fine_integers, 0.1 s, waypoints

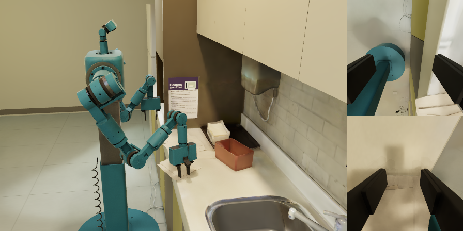R 382 -346 35, 3 -10 -99, -93 -37 1, 43. L 270 412 66, 2 -1 -100, 100 0 2, 72. Camera 125 -1769 884, 13 93 -34, 99 -14 0
38185,-34605,3478,25441,-17195,1316,4323,26974,41241,6638,22062,22092,43,7200

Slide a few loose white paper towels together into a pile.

38070,-34168,3098,25473,-17134,1296,4422,26975,41296,6594,22131,22058,76,7200
